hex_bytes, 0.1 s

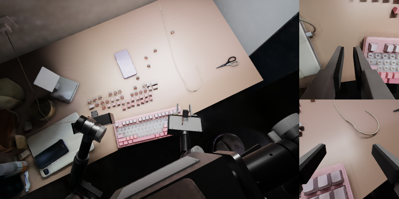R 171 960 187, 9 53 84, 100 -3 -9, 56. L -226 922 99, -2 99 11, 96 -1 28, 10. Camera 1042, 0 97 23, 100 0 0

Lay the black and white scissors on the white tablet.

87A8BC8D87327E48956368416D87CC7F47E47D3E04
